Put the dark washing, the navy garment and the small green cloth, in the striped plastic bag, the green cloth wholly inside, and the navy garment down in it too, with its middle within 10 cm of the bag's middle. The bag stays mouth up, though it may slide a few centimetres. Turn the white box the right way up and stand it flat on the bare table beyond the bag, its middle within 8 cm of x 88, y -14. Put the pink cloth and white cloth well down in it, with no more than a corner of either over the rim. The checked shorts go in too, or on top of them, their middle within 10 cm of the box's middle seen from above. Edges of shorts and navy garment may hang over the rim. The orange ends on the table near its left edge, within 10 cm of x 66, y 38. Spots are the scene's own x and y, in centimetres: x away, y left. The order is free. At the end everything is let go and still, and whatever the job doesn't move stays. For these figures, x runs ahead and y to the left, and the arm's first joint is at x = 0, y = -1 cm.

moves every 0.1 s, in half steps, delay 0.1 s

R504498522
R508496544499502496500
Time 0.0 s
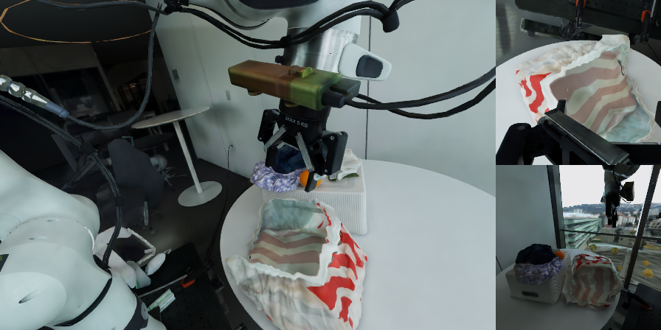C523 R509546331470595507441476577088e413464307

R516490589498502492500
R524484628497504488500
R533480661498506486500
R537478676498506486500
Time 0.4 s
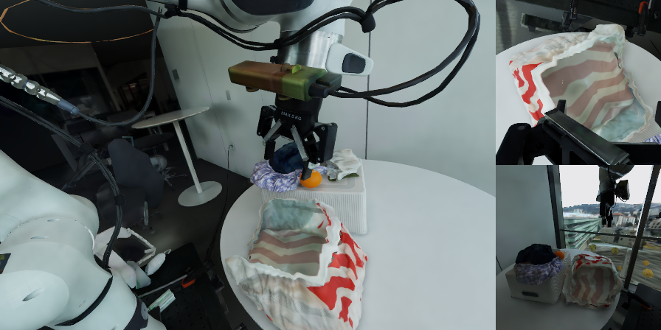C523 R510545342473596505441479578088e414464309

R542478679498508486500
R544478679498508486500
R546478678498508486500
R547478680499508488500
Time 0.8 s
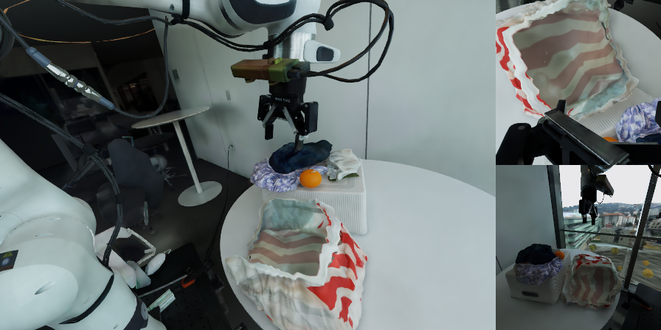C523 R513542367481598503440486579088e418464315

R547478682499508488500
R548478684499508488500
R550478685499508488500
R550478685498508486500
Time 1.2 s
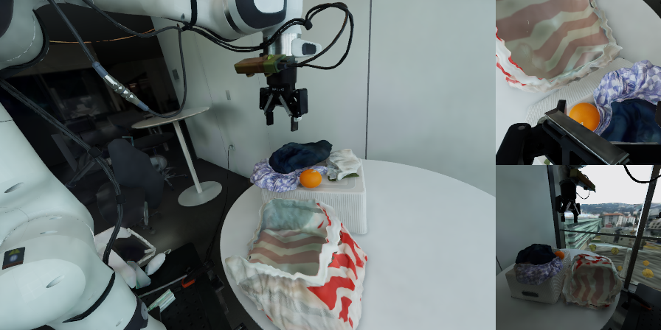C523 R517539393488599502442491581088e426466324

R553478682496508486500
R555478680494506485500
R553480666492506486500
R547482653492506488500
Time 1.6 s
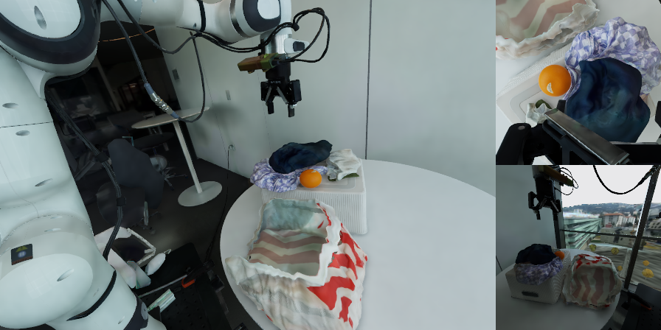C523 R522536419494600503443494582088e436472336

R541486620493506489500
R535488592494506491500
R529490552495504495500
R522490527495504497500
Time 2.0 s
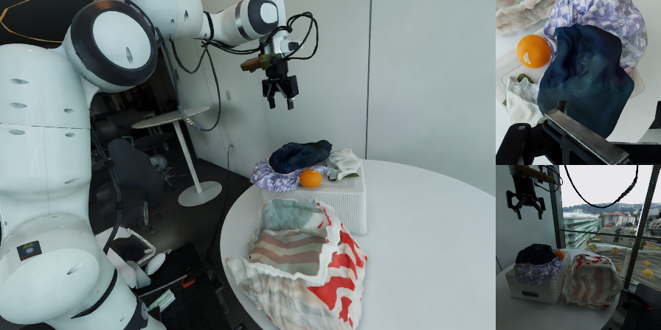C523 R525535437499600501444498583088e444480348

R515492510
R511492503
R506492500
R506494498
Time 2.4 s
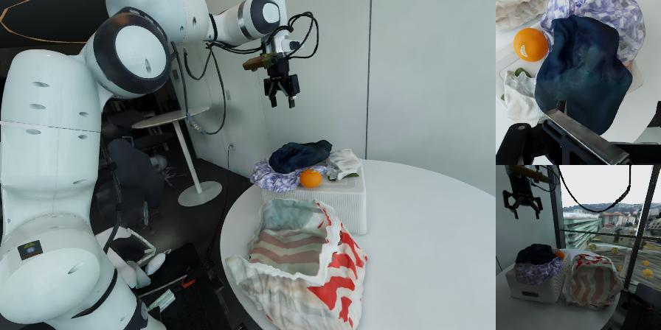C523 R527534439499600501445499583088e447484352

R504498501
R502500501
hold
hold
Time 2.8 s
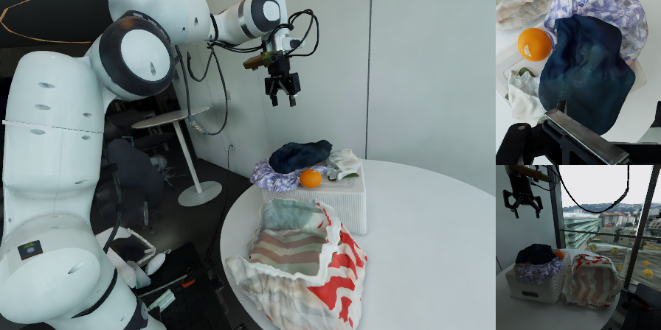C523 R528534439500600500446500584088e448485353

hold
hold
hold
hold
R500522500500504500460
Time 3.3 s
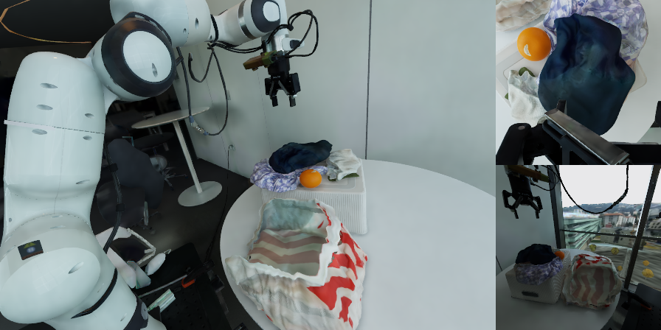C523 R528534439500600499446501584088e448485353

R501544504502510499460
R505592509502522499460
R508630514505532497466
R508660514505538497477
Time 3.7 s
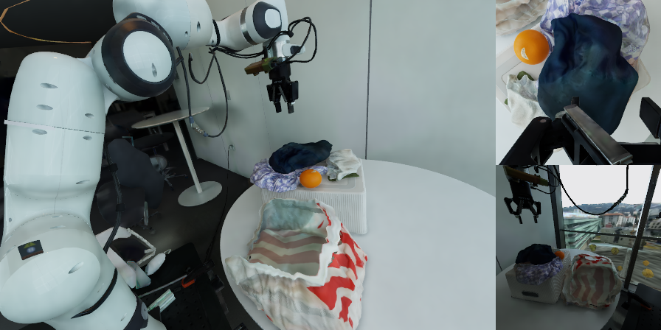C523 R529540440500600499451501587059e448485353

R507672511505538497487
R505652503503530497500
R503628497503522497500
R503598495505514497500
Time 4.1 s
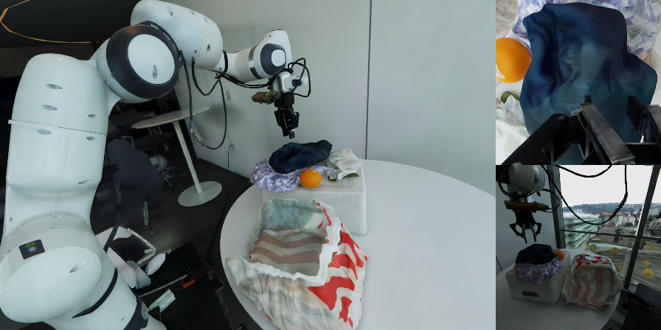C523 R530564443501600500466501594040e448487354

R502580493505510497500
R498570492504506499500
R498566494
R501542496
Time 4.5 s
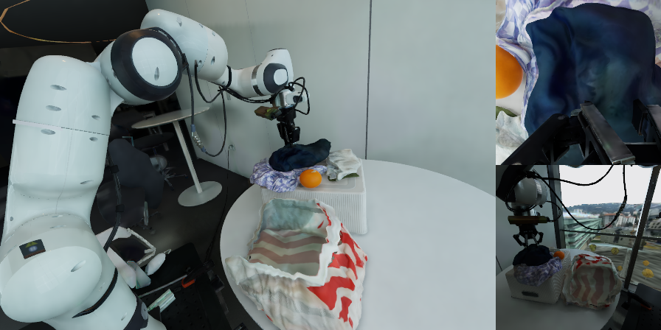C523 R530576443501600500470501595040e449488355

R501522496
R501508496506502498460
R501504496506502498460
R501504496506502498463
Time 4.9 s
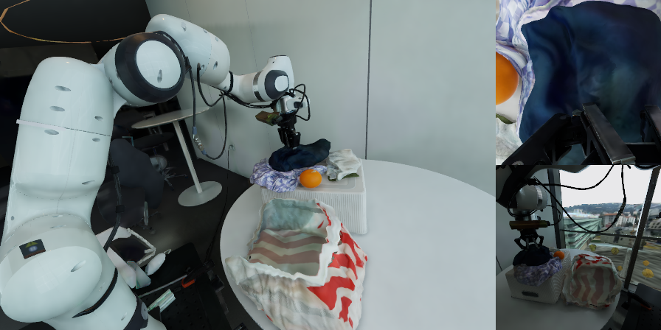C523 R530580443501600500470501595032e449489356

R501504496504502499474
R498502492504502499484
R496500493502502501488
R496498493502502501490
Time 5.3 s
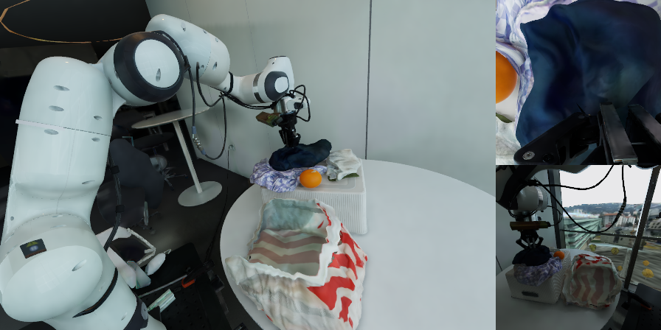C523 R531580444502600501471500596011e449488356

R495498495501500502490
R495498497500500500490
hold
hold
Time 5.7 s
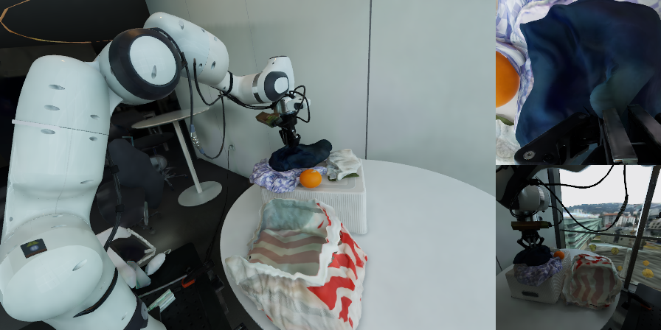C523 R530580443502600502472499596010e448487355

hold
hold
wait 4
R502476501
R502454501
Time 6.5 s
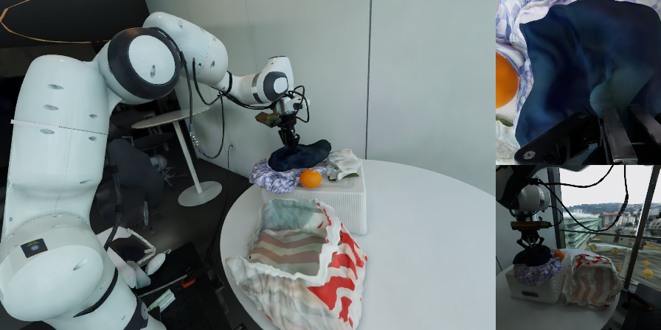C523 R530580443502600502472499596010e448487355

R502408501
R502368499
R497336488499504502490
R496320478497508503490
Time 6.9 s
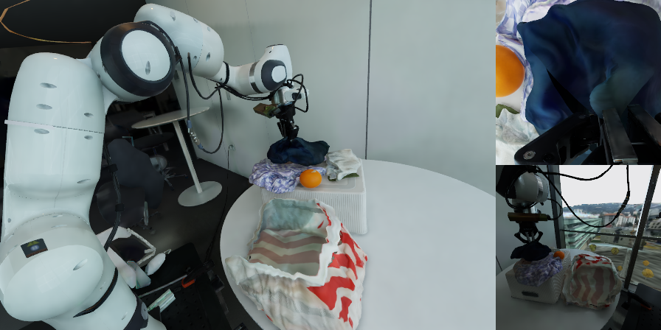C523 R530569443503600503471498596010e446485353

R490332457495516505490
R489350443495524505490
R490394449495524505490
R491428459497520505490
